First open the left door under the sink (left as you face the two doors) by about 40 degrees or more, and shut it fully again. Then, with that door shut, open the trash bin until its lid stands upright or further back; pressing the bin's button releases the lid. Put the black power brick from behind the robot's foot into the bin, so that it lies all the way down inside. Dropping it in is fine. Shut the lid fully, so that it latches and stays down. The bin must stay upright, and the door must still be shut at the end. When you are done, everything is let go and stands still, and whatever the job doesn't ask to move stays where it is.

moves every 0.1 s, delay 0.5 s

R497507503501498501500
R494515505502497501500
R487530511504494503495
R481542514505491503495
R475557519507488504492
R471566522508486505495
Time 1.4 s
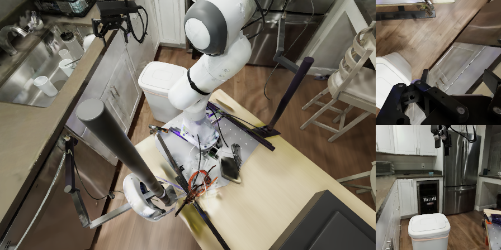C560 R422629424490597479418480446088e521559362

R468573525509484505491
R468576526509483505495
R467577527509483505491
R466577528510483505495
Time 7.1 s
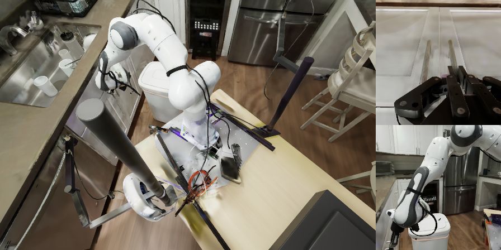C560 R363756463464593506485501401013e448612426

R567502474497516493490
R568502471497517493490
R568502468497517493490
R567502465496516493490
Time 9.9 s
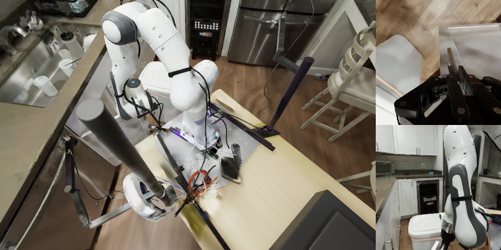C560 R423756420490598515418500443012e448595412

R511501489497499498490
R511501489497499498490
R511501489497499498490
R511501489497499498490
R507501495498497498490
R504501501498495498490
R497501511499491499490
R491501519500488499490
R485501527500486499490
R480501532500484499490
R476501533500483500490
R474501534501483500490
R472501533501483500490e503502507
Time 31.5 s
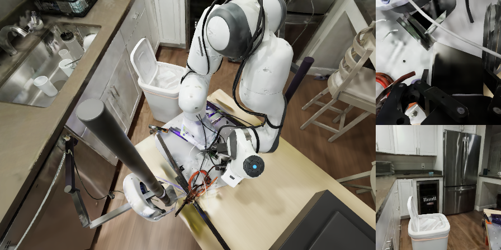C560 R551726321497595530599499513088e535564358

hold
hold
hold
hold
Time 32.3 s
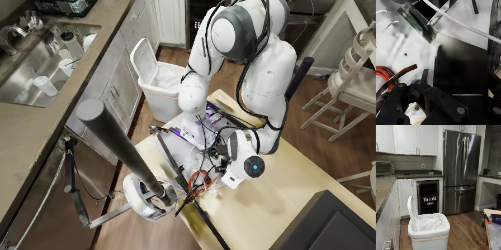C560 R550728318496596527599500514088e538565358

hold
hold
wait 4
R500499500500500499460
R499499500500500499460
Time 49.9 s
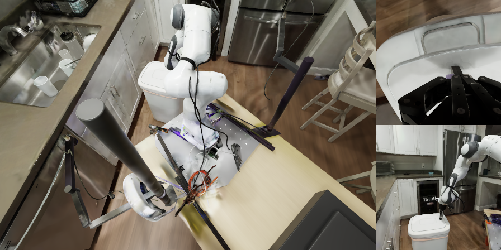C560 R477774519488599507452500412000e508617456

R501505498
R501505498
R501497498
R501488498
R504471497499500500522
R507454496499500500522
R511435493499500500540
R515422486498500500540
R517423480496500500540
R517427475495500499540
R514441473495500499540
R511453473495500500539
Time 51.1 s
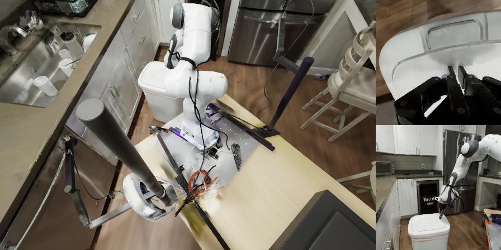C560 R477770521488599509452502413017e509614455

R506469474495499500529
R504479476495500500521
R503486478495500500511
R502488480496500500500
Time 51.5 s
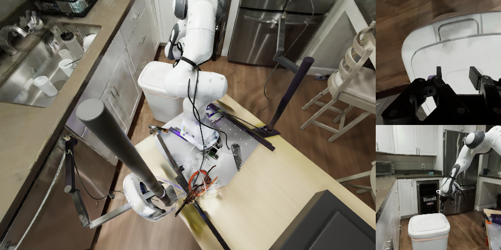C560 R481753523488599511451504413054e512602450

R502488481496500500500
R502487482496500500500
R502487485497500500500
R502489490
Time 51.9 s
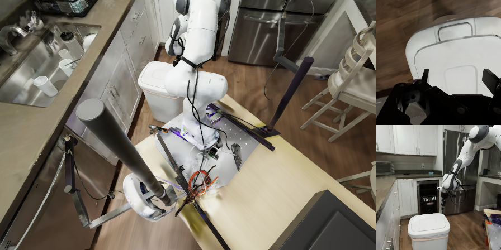C560 R483746522488599510452503413087e514595446

R501493495
R500498498
hold
R499504502
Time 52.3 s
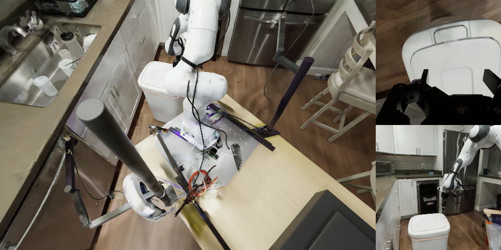C560 R483745519488599508452501412088e514594445

R499504503
R499503503
R499503503
R499503503
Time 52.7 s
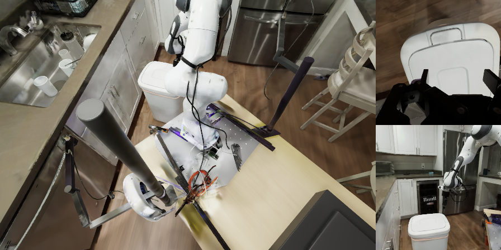C560 R484742516489599507452500412088e514590443

R499503503
R499503503
R499503504
R499502504
R500501504
R500501504
R500500503
hold
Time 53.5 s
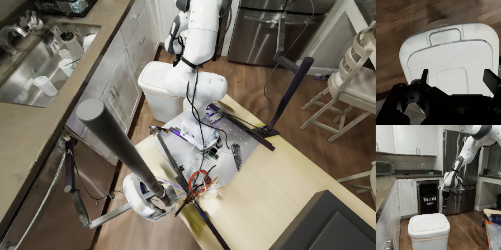C560 R483742516488599506452500412088e514591443

hold
hold
hold
hold
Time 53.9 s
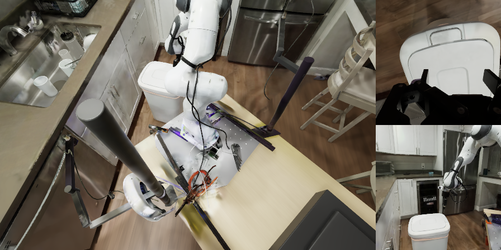C560 R483743516488599506452500412088e515591443

hold
hold
hold
hold
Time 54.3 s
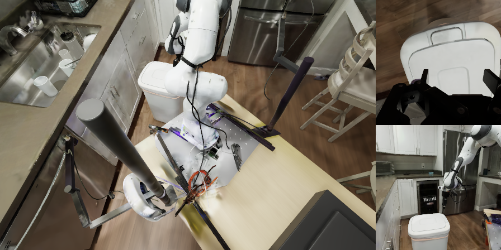C560 R483743517488599507452500412088e515591444

hold
hold
hold
hold
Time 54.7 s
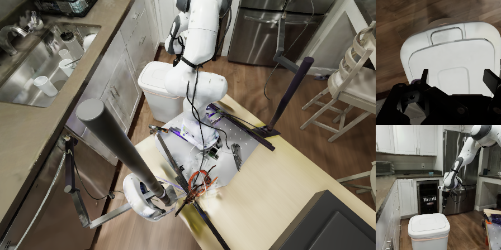C560 R483743517488599507452500412088e515591444

hold
hold
hold
hold
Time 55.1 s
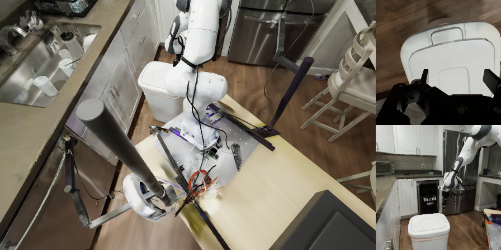C560 R483743517488599507452500412088e515591444

done
